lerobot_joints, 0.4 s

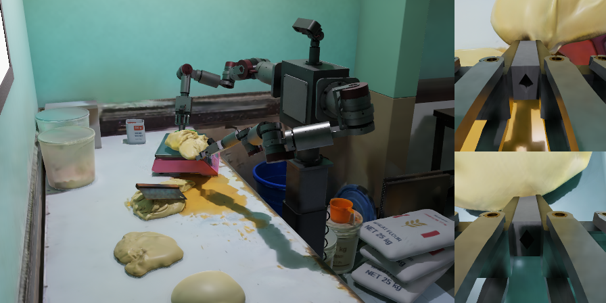R joints 94 -19 -67 -73 92 98 -63, 378 -554 168, 22 40 -89, 88 -47 1, 0. L joints 13 104 24 -60 -17 24 -87, 376 -238 152, 34 -77 -54, -91 -41 0, 0. Camera 943 1674 907, -32 -88 -34, -94 35 0
{"right_j1.pos": 94.4, "right_j2.pos": -19.3, "right_j3.pos": -67.2, "right_j4.pos": -73.1, "right_j5.pos": 92.4, "right_j6.pos": 97.8, "right_j7.pos": -63.4, "right_grip.pos": 0, "left_j1.pos": 12.6, "left_j2.pos": 104.2, "left_j3.pos": 24.3, "left_j4.pos": -60.1, "left_j5.pos": -16.9, "left_j6.pos": 23.8, "left_j7.pos": -86.8, "left_grip.pos": 0}

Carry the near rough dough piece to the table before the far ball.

{"right_j1.pos": 89.9, "right_j2.pos": -26.9, "right_j3.pos": -63.6, "right_j4.pos": -85.6, "right_j5.pos": 92.9, "right_j6.pos": 92.4, "right_j7.pos": -54.7, "right_grip.pos": 0, "left_j1.pos": -4.9, "left_j2.pos": 95.3, "left_j3.pos": 31.0, "left_j4.pos": -80.1, "left_j5.pos": -40.5, "left_j6.pos": 26.1, "left_j7.pos": -80.4, "left_grip.pos": 0}
